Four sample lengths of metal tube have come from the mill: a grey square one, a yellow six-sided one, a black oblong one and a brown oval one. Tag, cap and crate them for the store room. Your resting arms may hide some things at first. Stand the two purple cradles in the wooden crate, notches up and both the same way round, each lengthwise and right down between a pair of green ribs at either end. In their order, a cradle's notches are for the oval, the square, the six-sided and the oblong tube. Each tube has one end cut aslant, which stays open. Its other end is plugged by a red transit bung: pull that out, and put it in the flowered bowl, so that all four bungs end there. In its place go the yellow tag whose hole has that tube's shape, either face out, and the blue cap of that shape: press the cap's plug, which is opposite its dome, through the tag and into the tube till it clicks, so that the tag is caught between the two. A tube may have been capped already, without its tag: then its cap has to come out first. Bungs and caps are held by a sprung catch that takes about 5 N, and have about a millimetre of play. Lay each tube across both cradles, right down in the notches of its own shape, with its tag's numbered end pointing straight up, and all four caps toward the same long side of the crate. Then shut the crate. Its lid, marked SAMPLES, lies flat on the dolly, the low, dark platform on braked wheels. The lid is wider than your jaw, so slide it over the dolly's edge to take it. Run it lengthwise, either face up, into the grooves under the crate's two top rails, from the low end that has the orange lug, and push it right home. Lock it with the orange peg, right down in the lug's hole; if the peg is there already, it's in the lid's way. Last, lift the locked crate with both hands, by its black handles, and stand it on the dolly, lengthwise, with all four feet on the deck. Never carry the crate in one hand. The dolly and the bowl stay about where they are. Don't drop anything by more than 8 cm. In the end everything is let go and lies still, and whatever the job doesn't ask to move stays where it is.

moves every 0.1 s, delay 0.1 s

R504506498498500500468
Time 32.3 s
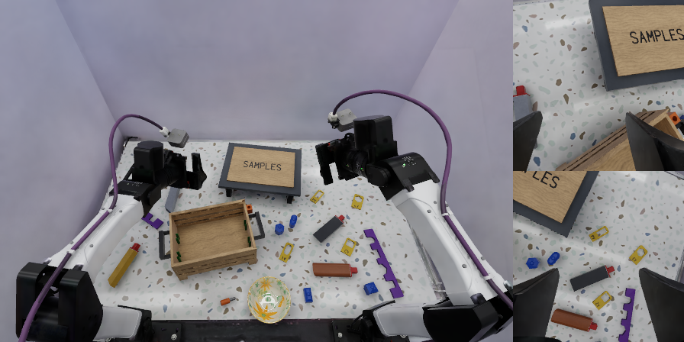C552 R556644367485563576593483532086 L455668379533550580594486469086

R508512495496500500468
R516527490491500499477
R523536485488499498500
R533547481485500497500
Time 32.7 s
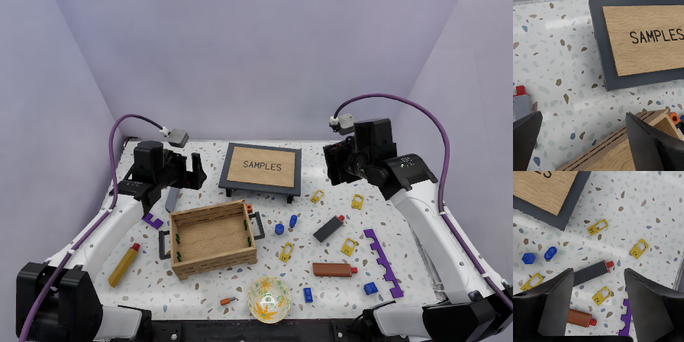C552 R559650366487568572594484531054 L455668379533550580594486469086

R540552478484501496500
R547558476483502495500
R550561475481503494500
R551562476482503495500
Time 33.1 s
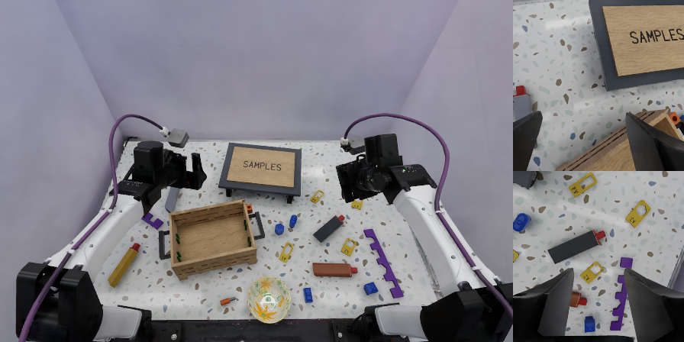C552 R574669360495581558595486528054 L455668379533550580594486469086

R551561479482503495500
R551564481482504496500
R551565484482506496500
R542557483484506498500
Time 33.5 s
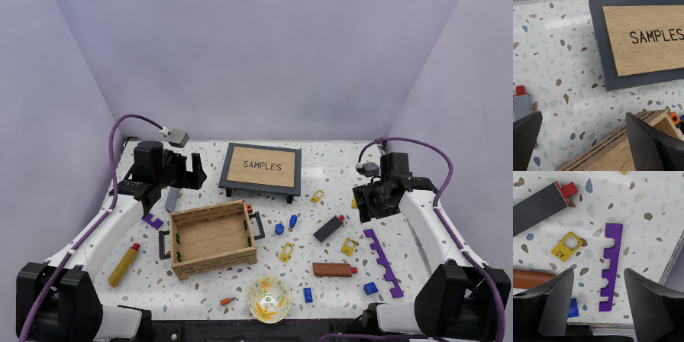C552 R592689351504592538597487522054 L455668379533550580594486469086

R535549482485506499500
R523534486489504499500
R516525488492503500500
R509513493496501500500
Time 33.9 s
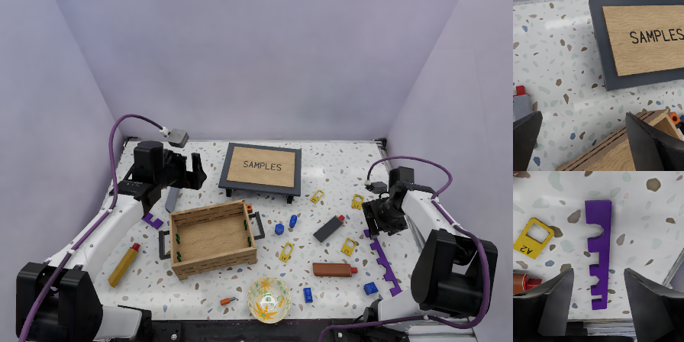C552 R602705345506598521598491516054 L455668379533550580594486469086

R505506497
R503502499
R501502500
R501502499
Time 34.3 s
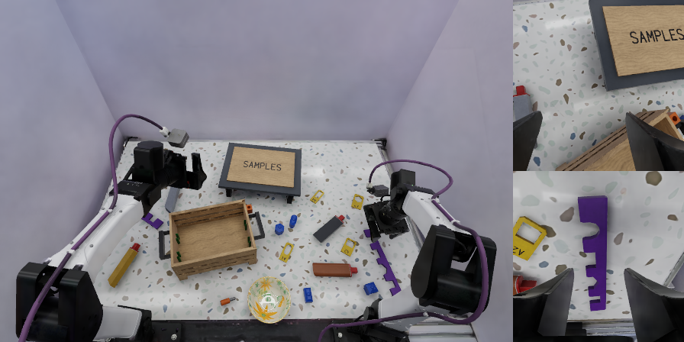C552 R603707344506598520599491515054 L455668379533550580594486469086

R501502499
R500502499
R500502499
hold
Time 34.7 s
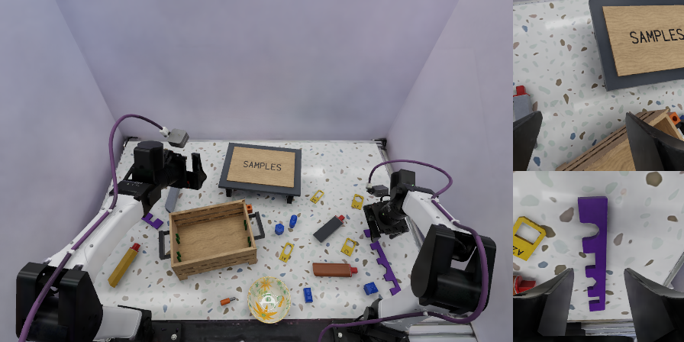C552 R604707344506598519598491516054 L455668379533550580594486469086

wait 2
R500503499498500500500
R500506499
R500512499495500501500
R499516500493500502500
R499518500492500502500
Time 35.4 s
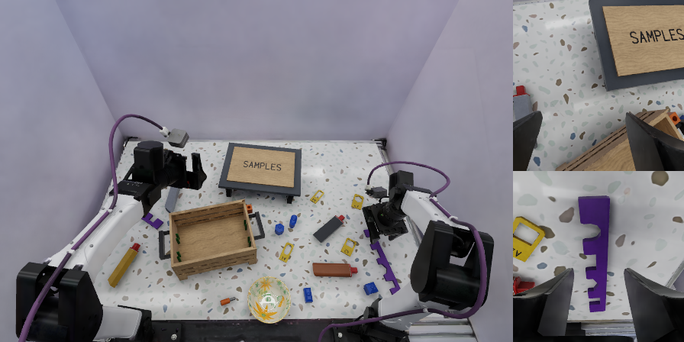C552 R603710343505599515598493516054 L455668379533550580594486469086

R500516502493500502500
R501510505496500501500
R502503508
R502501510500500500500
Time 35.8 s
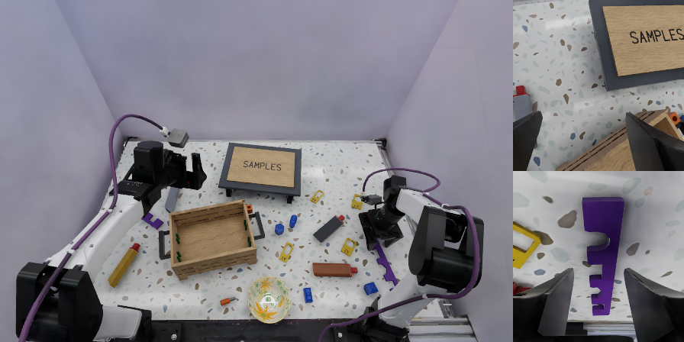C552 R603717341502600505599497517054 L455668379533550580594486469086

R502500510500500500500
R502502510499500501500
R502502509
R502501508499500501500
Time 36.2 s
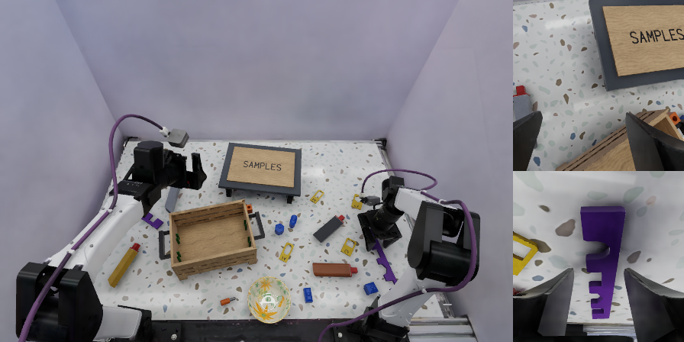C552 R603720341501600502599499517054 L455668379533550580594486469086

R501500508
R501500508
R501500508
R501500508
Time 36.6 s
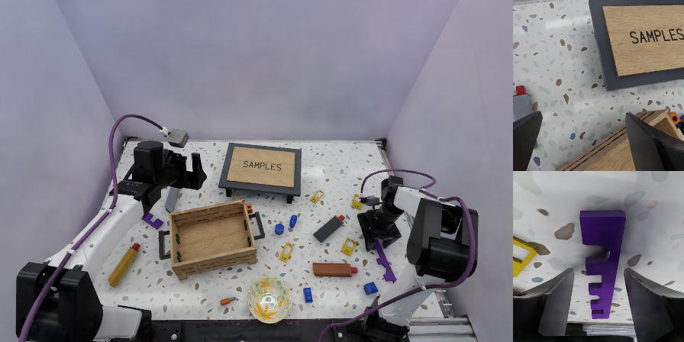C552 R603720341501600500599499517054 L455668379533550580594486469086

R501500508
R501500508
R501500507
R501500507
R501500508
R501500508501500500460
R501500508501500500460
R501500507500500500460
R501500505501500500470
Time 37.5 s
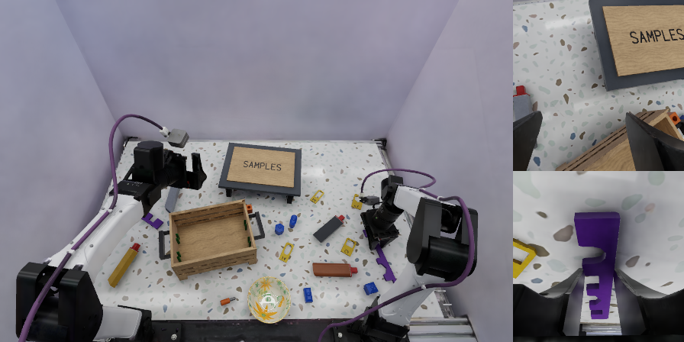C552 R603720342501600500599499517031 L455668379533550580594486469086

R501500504501500500470
R500500502501500500470
R499496500500500500490 L509499497499501497462
R499493497499500500490 L517498493497502494462
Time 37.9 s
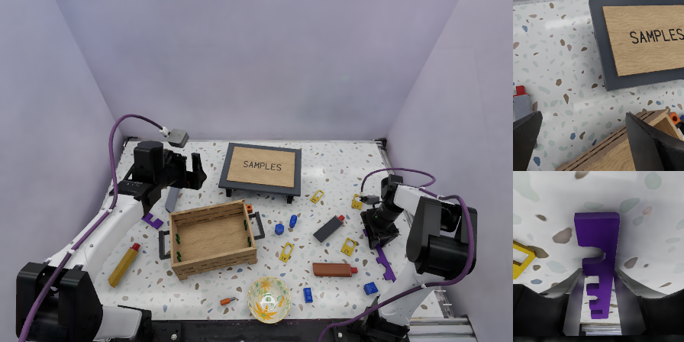C552 R603720343501600500599499517031 L455668379533550580594486469081

R497485498500501501490 L535492487495504489473
R495477499 L553487481493506483500
R488464513507505502490 L574478474492510478500
R482454524512508504490 L585468470492512475500
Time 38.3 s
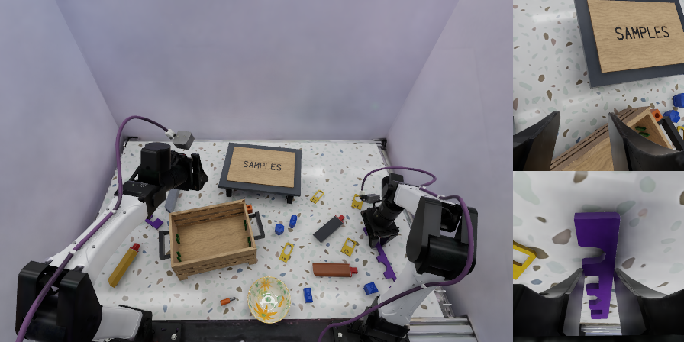C552 R604719344501600501599499517031 L464669376539552576592477468049

R471443541521510507490 L590459470495514475500
R463435554527512509490 L591454471498516477500
R456428560531511512490 L580461474499515481500
R451423563533509514490 L569468478500514485500
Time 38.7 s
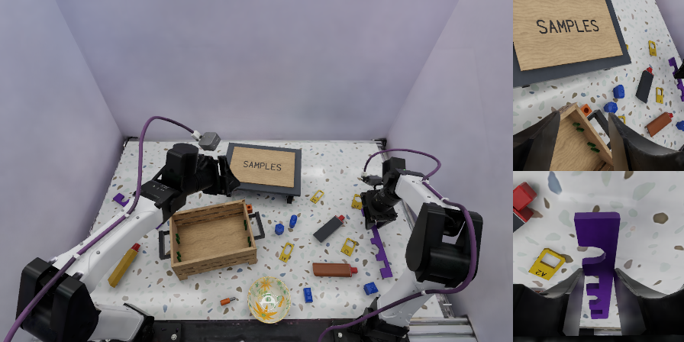C552 R598706357498598520600500510031 L490662366559547566580458458049

R447420559533507517490 L551476485501511489500
R444417554532505518490 L538479489502509492500
R435419545529504522490 L524480495503506494500
R427420538527503526490 L517481498503504495500
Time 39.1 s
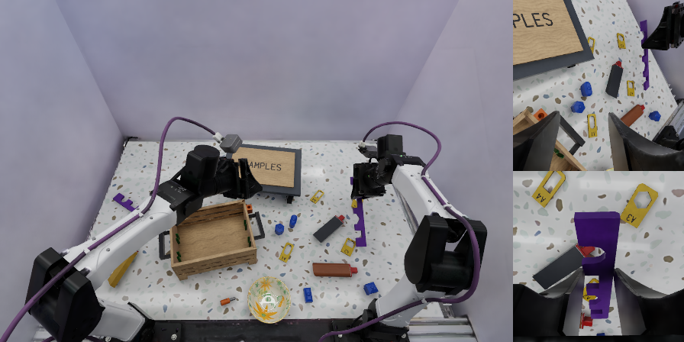C552 R584687375488588547599510506031 L503659361568544558573451452049

R415427529522501531490 L513481500503503495500
R408431522518499535490 L511483500503503495500
R403435513512496536490 L511484500503503495500
R401437505509494537490 L511484500503503496500
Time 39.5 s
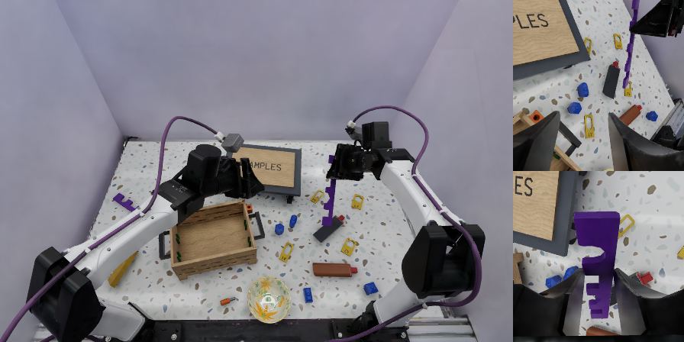C552 R560674383469574560594532510031 L504658361569543558572451451049

R405442496506492534490 L510486500503503496500
R410449488503490530490 L507489500503502497500
R424457484502490524490 L504495499
R437461483501490519490
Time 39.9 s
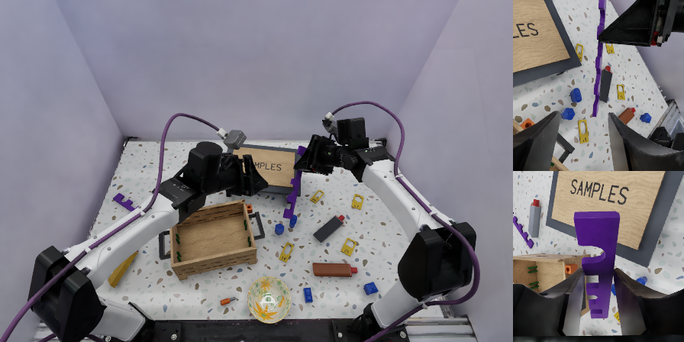C552 R533664382445561558581556518031 L507655361572539558569450448049

R455469487502492514490
R468474490502493510490 L499502500
R481478494503496507490 L498502500
R487480496503497506490 L498502500
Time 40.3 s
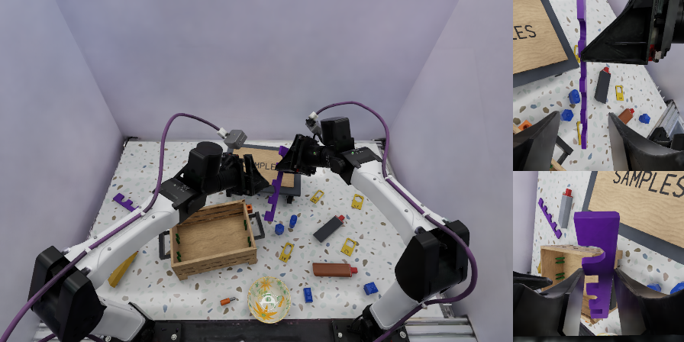C552 R520660378436556552574564522031 L507654361572538558569450448049

R491480497504498505490 L498502500
R492480498504498505490 L498502500
R492480498504498505490 L498502500
R492480498504498505490 L498502500
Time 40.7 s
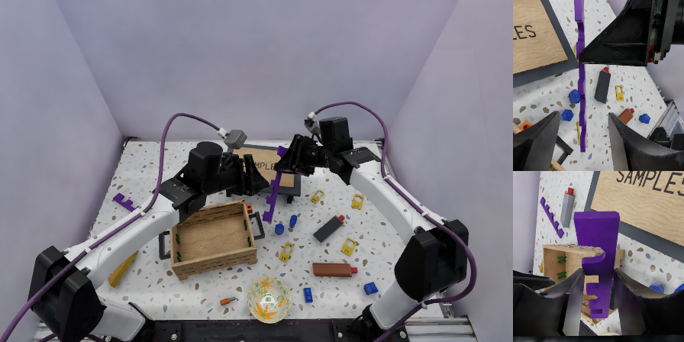C552 R519660378435555552573565522031 L507654361572538558569450448049

R493481498504498504490 L499502500
R495484498504499503490 L499502500
R498488498503499502490 L499502500
R500492498 L499502500
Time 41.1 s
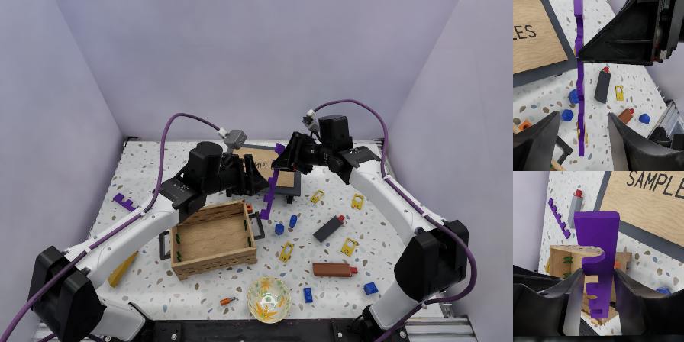C552 R517657378433552552571566525031 L507654361572538558569450448049

R502494498 L499502500
R502495498 L499502500
R502497499 L499502500
L499502500
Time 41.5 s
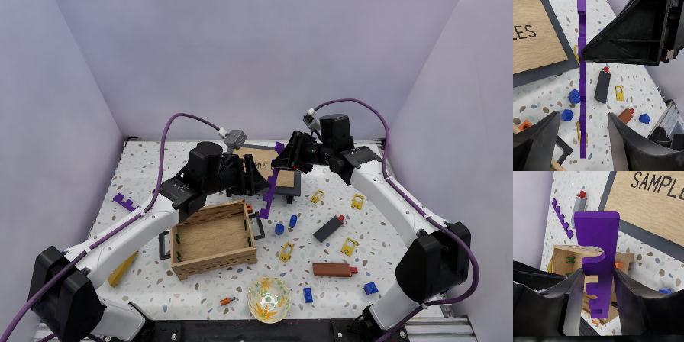C552 R517655377432551553570567526031 L507654361572538558569450448049

R501502500 L499502500
R501503501 L499502500
R501503501 L499502500
R501503501 L499502500
R501503501
R501503501
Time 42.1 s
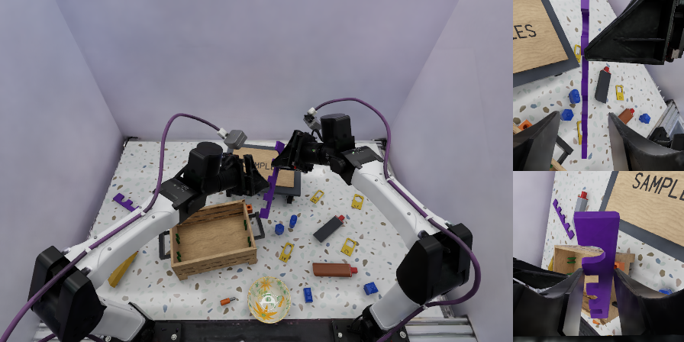C552 R517654377432550553569567527031 L507654361572539557569450448049

R501503501
R501503501
R501503500
R501503500
R500503500
R500503500 L501500502
R500503500 L504501505
R501503500 L509503509499501501500
R500503500 L513505512
R501503500 L514503513
R500503500 L514497511500501500500
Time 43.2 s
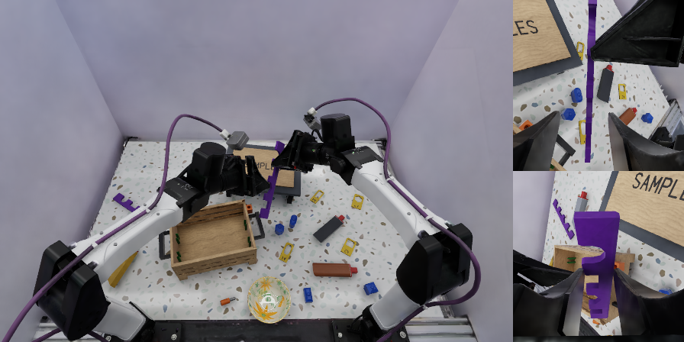C552 R517654377432550553569567527031 L508658363571542556570449449049

R500503500 L514491509
R500503500 L515488509502502498500
R500503500 L515492508
R501503500 L514493506
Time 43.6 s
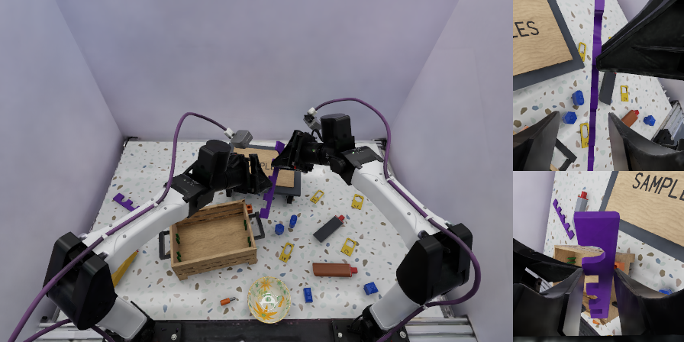C552 R517654377432550553569567527031 L510660365571543556570450450049

R500503500 L514493505
R500503500 L515491505502502499500
R500502500 L514489505502502498500
R501502500 L512488504502502498500
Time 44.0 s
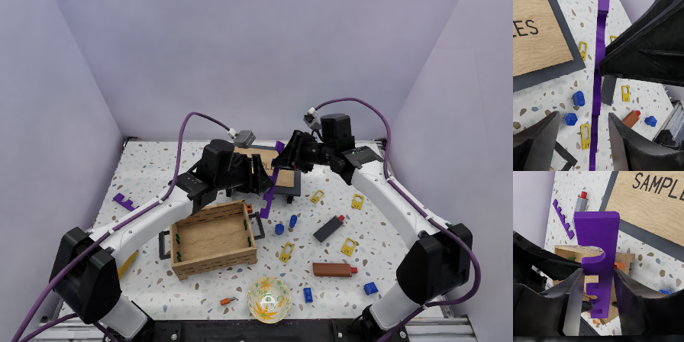C552 R517654377432550553569567527031 L512661366571544555570449450049

R501502500 L509489503502502498500
R500502500 L509489502502502498500
R500502500 L509489502502502498500
R500502500 L509489502502502498500
